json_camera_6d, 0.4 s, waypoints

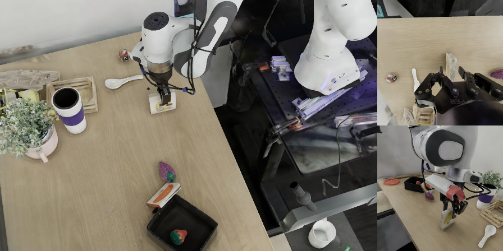R -86 -100 1520, 1 53 85, 29 81 -51, 55. Camera 1328, 0 -52 -85
{"arm": {"position": [-0.086, -0.100, 1.520], "rotation": [0.957, -0.251, 0.148, 0.292, 0.812, -0.505], "gripper": 0.055}}

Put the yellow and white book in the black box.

{"arm": {"position": [-0.090, -0.098, 1.523], "rotation": [0.955, -0.251, 0.156, 0.296, 0.813, -0.502], "gripper": 0.055}}
